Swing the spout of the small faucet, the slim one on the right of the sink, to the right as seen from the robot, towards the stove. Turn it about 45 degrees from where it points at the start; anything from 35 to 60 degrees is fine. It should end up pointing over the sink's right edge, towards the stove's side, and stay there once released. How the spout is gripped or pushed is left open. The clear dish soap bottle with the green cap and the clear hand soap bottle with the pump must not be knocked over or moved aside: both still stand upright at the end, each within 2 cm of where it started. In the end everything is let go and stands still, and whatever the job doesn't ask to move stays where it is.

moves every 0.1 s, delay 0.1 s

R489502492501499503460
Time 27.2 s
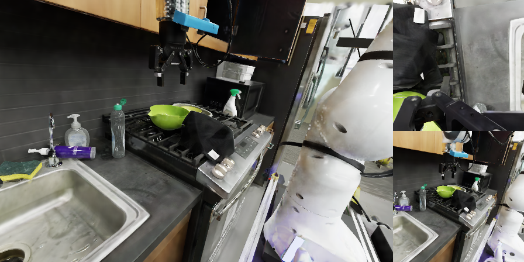C522 R487523389510599498437505423088e579431326

R478504485503497506460
R467506477504496508460
R462508471505496509460
R461509469505496510460
R473507477503498508460
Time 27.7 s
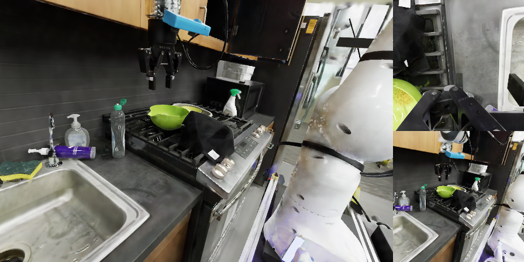C522 R477524383502600504441504419055e579431326

R474507478503498508460
R472507478503498509460
R466508474503497510468
R475507479502498507477
R473507478502498507486
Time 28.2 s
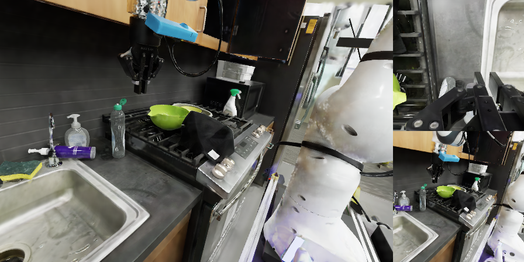C522 R465526375491599509445503416010e578431325

R470507478503498508495
R464508475504497510500
R474507480503498507500
R474508480503498507500
R471507480504498508500
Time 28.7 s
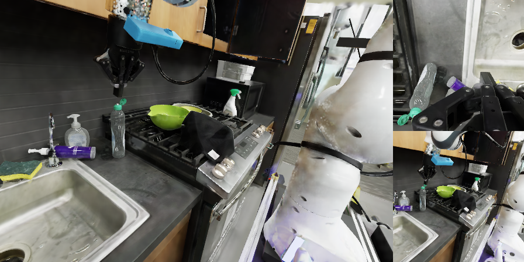C522 R453528366481598512449500414000e575431325

R465508477505497509500
R475507483504498507500
R474508482504497507500
R471507482505497508500
R467507480506497508500
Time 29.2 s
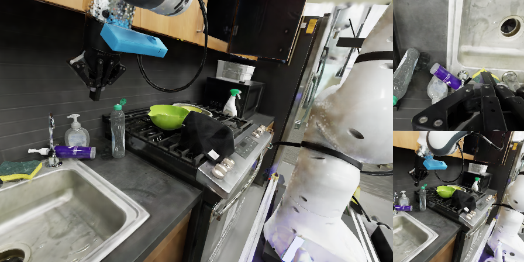C522 R442530358471594515453499412000e571431326

R474507483504497506500
R476506485503498506500
R478504489503498505500
R479502490503499505500
R480502491503499505500
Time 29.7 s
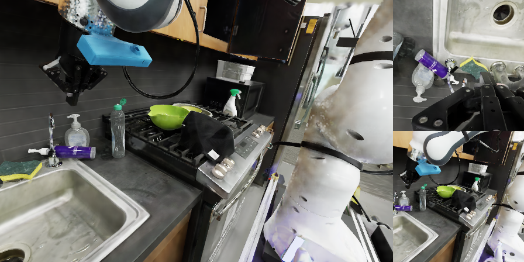C522 R433532351462591518457500410000e566432327

R483501493502499504500
R485501496502499503500
R487501498502500503500
R488500498502500503500
R488501498502500503500
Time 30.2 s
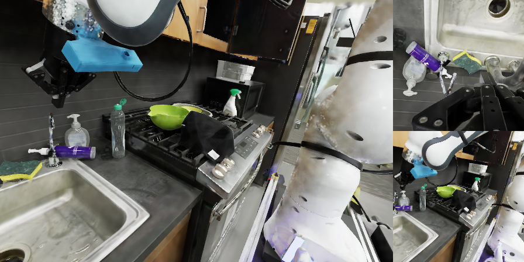C522 R428533348458589519459500409000e563432328

R488501498
R491500499
R493499501
R495499502
R496499503
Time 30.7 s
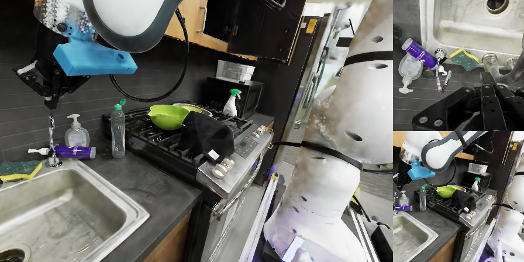C522 R426534346457588519460500408000e561433328

R497499503
R497499503
R497499503
R498499502
hold
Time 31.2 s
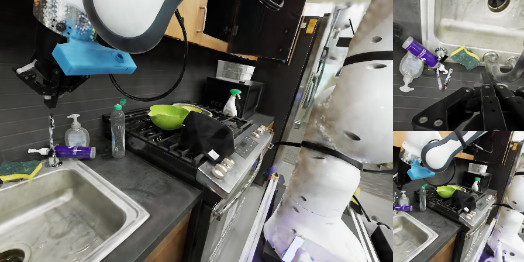C522 R425533347456588520459501409000e560433329

hold
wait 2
R490510506
R481519513
R481519512
R474524515
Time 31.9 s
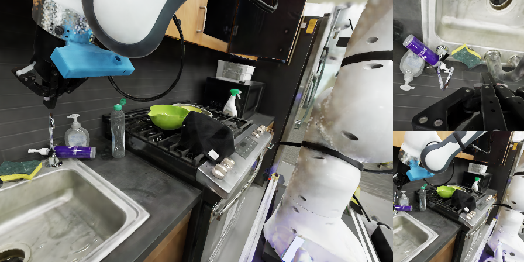C522 R423535349456587521459501409000e558433330

R469526517
R465527519
R471522516
R470523517
R467523518
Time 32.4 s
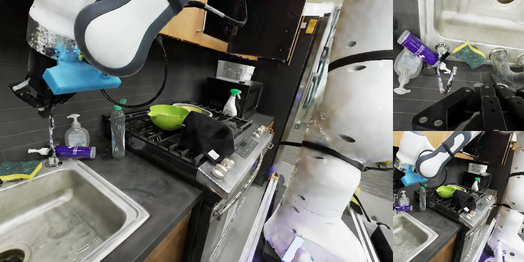C522 R413544355456588520459501409000e545438338

R464524521
R461525522
R459527523
R467521516
R476517516
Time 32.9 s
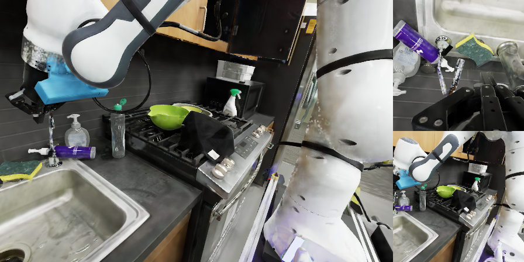C522 R402552363456588520459500409000e534444345

R485512516
R502507521
R516503526
R526501532502497499500
R534501536
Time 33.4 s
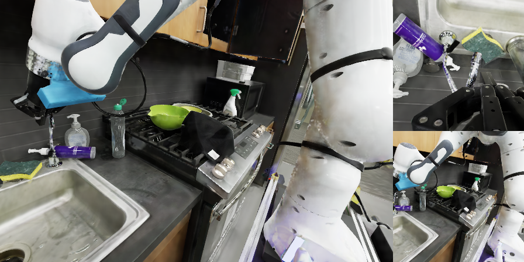C522 R399556371456587520458499409000e530448349

R535499535
R534497532
R529497528
R525497524
R520497517
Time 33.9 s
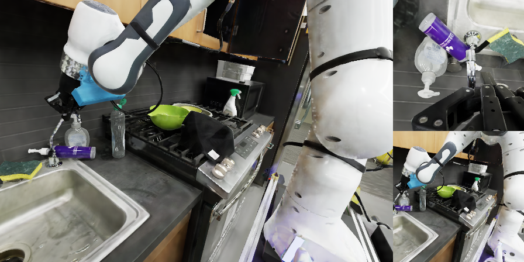C522 R406557386455587521458500409000e533447353

R516496512
R520491498
R525487487
R537477479
R549469475
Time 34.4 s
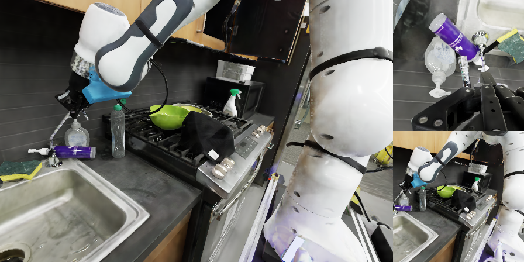C522 R409556389455587520459500409000e536446354

R559462473501499499540
R567459473501499498540
R568461474502499498540
R567464477503499498540
R554476484503500497540
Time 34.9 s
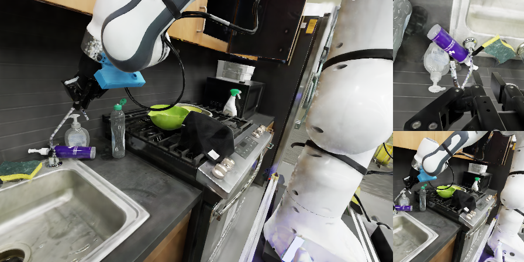C522 R422543380454587518459497409024e549437342

R541486491503500497540
R528495496502500497540
R520499498501499497540
R515501498500499497535
R513500499500499498527
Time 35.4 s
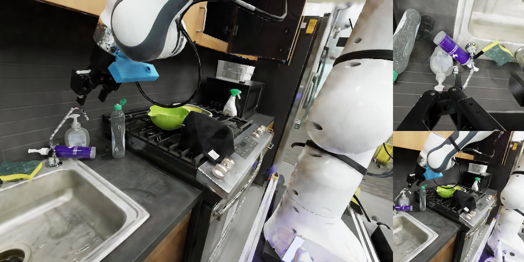C522 R431539377454587520459499409066e558433333

R511498499501499498518
R508497499501500499510
R505497499
R502498499
hold
